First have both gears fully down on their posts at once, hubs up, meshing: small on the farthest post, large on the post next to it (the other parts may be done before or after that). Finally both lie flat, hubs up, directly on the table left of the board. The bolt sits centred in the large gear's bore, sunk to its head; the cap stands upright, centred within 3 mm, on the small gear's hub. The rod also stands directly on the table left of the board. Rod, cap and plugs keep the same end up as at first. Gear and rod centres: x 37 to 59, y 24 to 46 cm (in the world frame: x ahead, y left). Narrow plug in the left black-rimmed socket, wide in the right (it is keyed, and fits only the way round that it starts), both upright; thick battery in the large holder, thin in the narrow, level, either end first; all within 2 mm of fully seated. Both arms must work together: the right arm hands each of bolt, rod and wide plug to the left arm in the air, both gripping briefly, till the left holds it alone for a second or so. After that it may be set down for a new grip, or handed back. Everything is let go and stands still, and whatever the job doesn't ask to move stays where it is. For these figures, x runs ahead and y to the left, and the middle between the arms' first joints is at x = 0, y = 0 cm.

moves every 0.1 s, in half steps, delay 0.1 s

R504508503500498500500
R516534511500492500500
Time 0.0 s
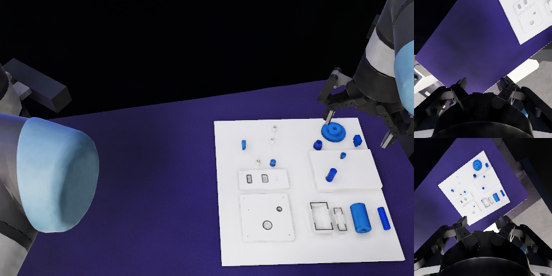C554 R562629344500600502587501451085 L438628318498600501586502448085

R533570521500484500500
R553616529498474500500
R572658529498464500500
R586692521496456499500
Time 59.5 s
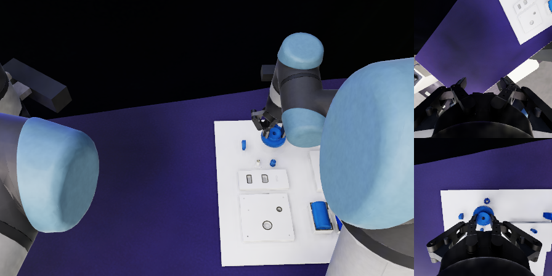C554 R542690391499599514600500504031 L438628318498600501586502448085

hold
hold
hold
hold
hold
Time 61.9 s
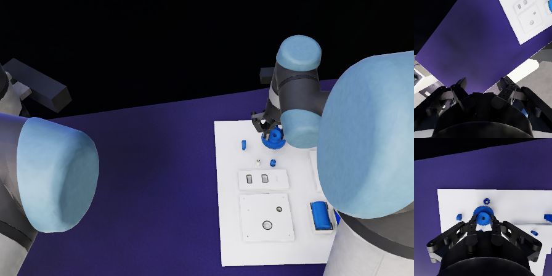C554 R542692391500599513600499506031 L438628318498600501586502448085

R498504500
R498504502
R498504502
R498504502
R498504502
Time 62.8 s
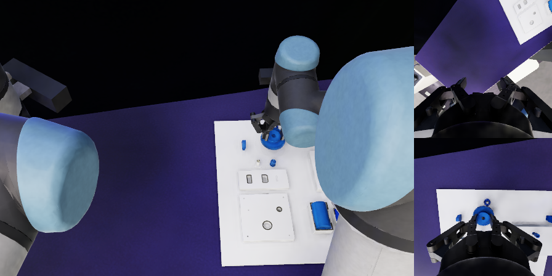C554 R542694392500599511600499506031 L438628318498600501586502448085

R500502502478500500490
R500502502480500500490
R500502502486500499490
R500502500490500500490
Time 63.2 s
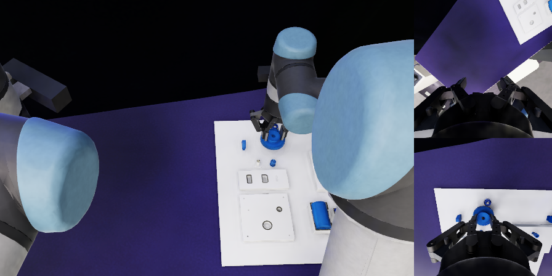C554 R542694392500600502600500507031 L438628318498600501586502448085

R500502500
R500504500
R500504500
R500506500
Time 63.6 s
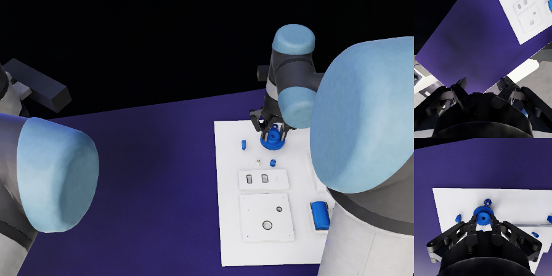C554 R542695392500600499600500507031 L438628318498600501586502448085

R500504500
R500504500
R500504498
R500506498
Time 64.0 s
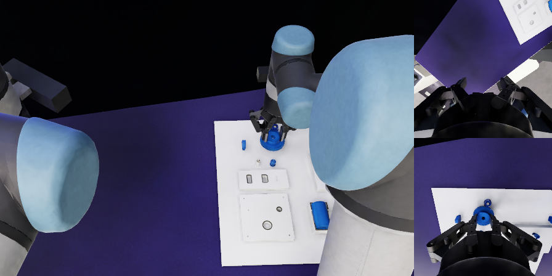C554 R542696392500600499600500507031 L438628318498600501586502448085

R500506498
R500506498
R500506498
R500506498
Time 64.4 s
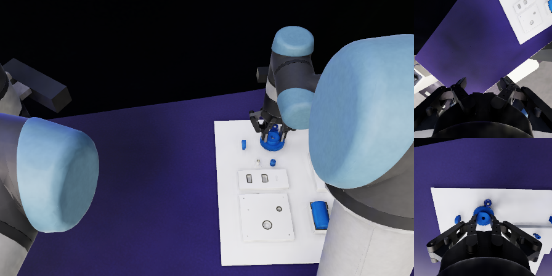C554 R542696393500600499600500507031 L438628318498600501586502448085

R500506498
R500506498
R501504496
R501502496
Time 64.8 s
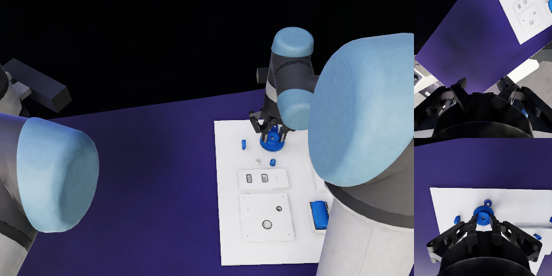C554 R542697393500600499600500507031 L438628318498600501586502448085

R501502496
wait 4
R500500498500500500514
R500500498500500500512
R500500498500500500512
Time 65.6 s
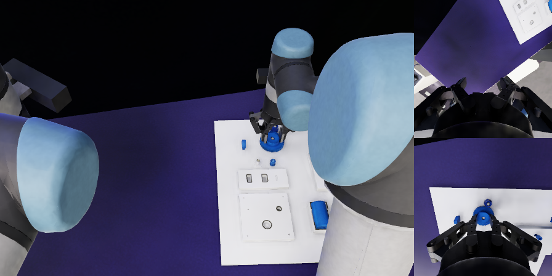C554 R542697393500600499600500507031 L438628318498600501586502448085

R500500498500500500512
R500500498500500500511
hold
hold
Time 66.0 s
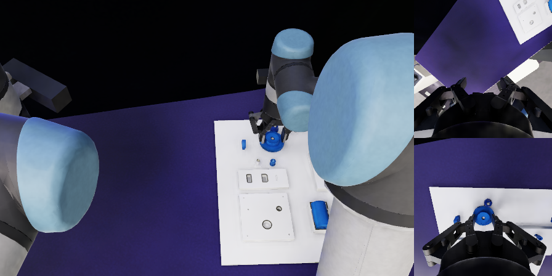C554 R542697392500600499600500507043 L438628318498600501586502448085

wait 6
R500486500
R500476500
R500474500500500500490
R500474502500500500490
R500480502500500500490
R501486504
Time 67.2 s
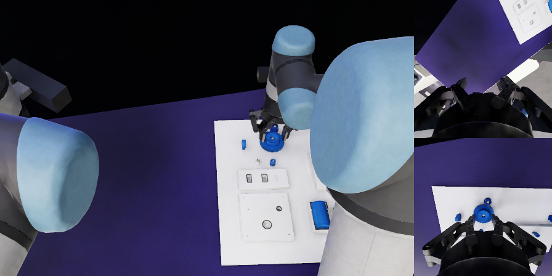C554 R542695392500600499600500507041 L438628318498600501586502448085

R501490504
R501494504
R501496504
R499496504
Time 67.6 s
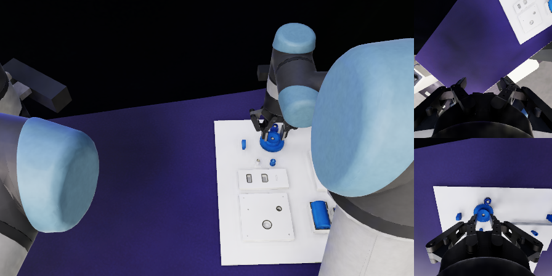C554 R542694392500600499600500507034 L438628318498600501586502448085

R499496504
R499498504
hold
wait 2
R524500503
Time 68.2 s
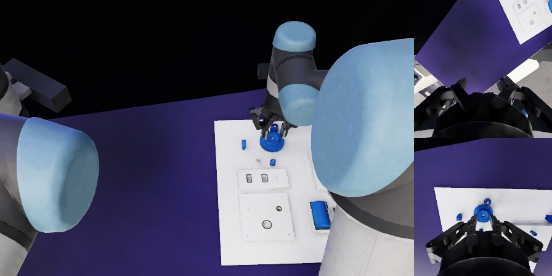C554 R542693393500600499600500507034 L438628318498600501586502448085

R586498511
R670492518
R750488513500496500500
R719492507
R746490492
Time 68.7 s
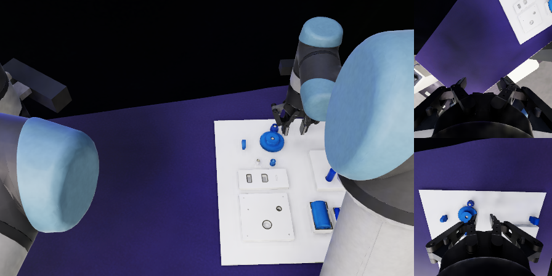C554 R558692395500600500600500507034 L438628318498600501586502448085

R741492477
R710494470500498500500
R652496473
R594500478
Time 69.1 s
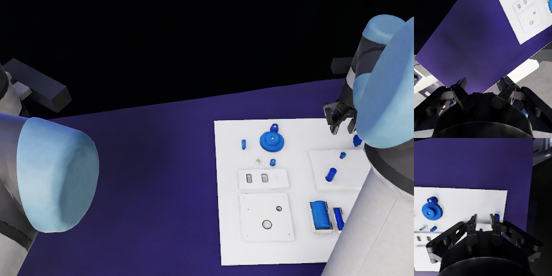C554 R587691394500600500600500509034 L438628318498600501586502448085

R550500484
R525502489
R510502492
R503504495
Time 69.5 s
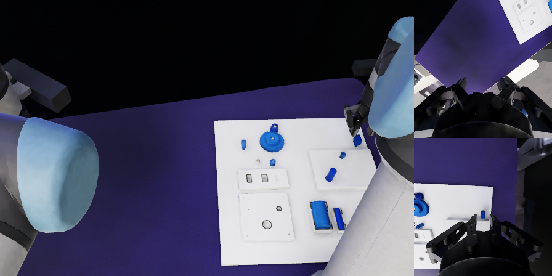C554 R595690393500600500600500509034 L438628318498600501586502448085

R501504496
R498502498
hold
hold
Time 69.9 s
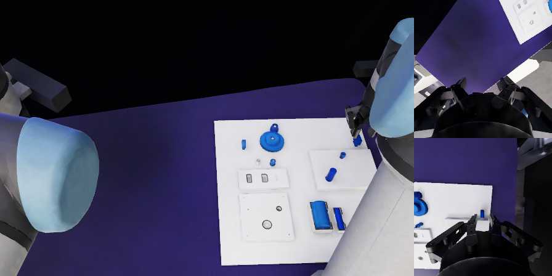C554 R596691392500600500600500509034 L438628318498600501586502448085

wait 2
R498506502500498500490
R496512501500498500490
R494516501500498500490
R494516501
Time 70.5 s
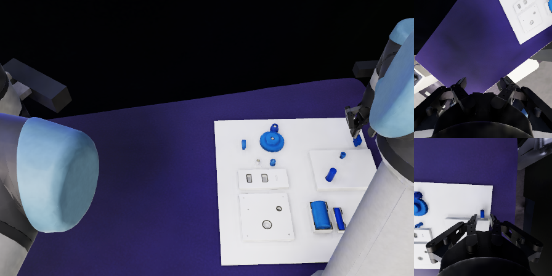C554 R596691392500600500600500509031 L438628318498600501586502448085

R496516501
R496518499
R498520500
R498520500
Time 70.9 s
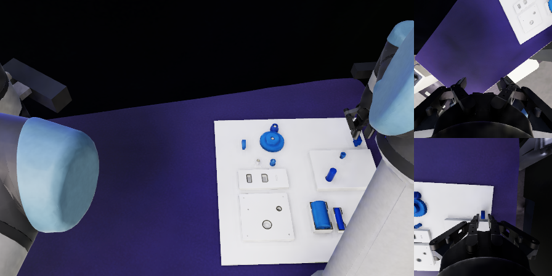C554 R595692392500600500600500509024 L438628318498600501586502448085

R498520500
R498520500
R498518500
R498516498
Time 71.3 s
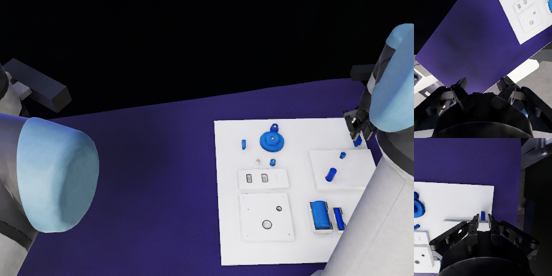C554 R595694392500600500600499510024 L438628318498600501586502448085

R498512498
R498510498
R498508498500500502490
R498508500500500502490
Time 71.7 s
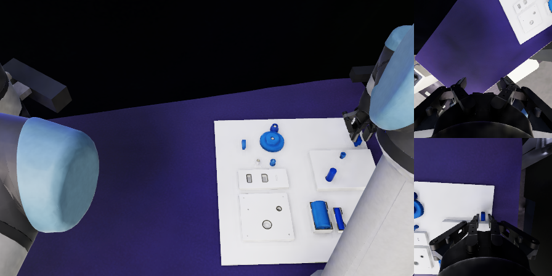C554 R595695392500600500600500510024 L438628318498600501586502448085

R498506500500500502485
R500504500500500500485
R500502500500500500486
R502498500500500500491
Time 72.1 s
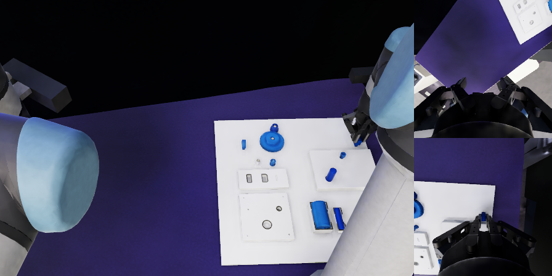C554 R595696392500600500600500510013 L438628318498600501586502448085

R500496500500500500492
R500496500500500500493
R500490500500500500493
R500486500
R500480500
R502476500
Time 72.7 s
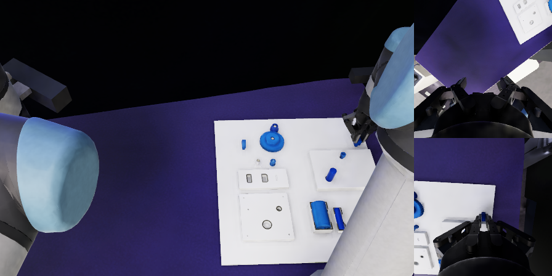C554 R595695392500600500600500510011 L438628318498600501586502448085

R502476502
R504480503
R503484505
R503486505
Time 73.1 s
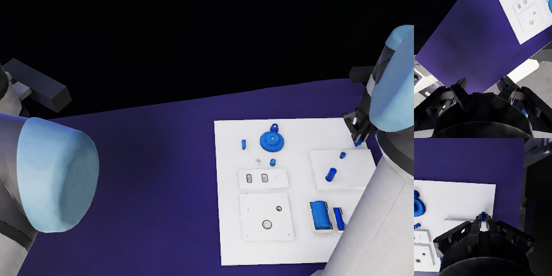C554 R595694391499600499600501510011 L438628318498600501586502448085

R503486507
R503488507
R503488505
R503492505
R502494502
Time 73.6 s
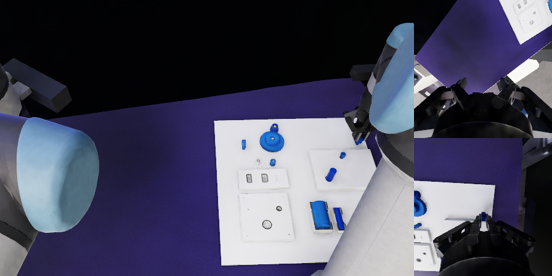C554 R595693392500600500600500510011 L438628318498600501586502448085

hold
hold
hold
hold
